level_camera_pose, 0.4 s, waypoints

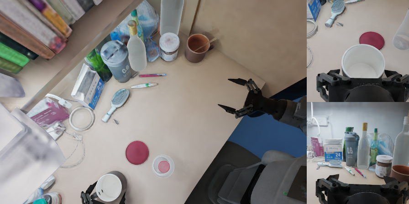R 241 654 237, -88 23 42, 44 1 90, 103. L -152 748 -83, 21 77 60, 94 0 -33, 103. Camera 800, -1 96 29, 100 1 0
R560663309412523542544501590103 L462687229521577560594500467103

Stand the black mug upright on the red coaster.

L462687229521577560594500467078
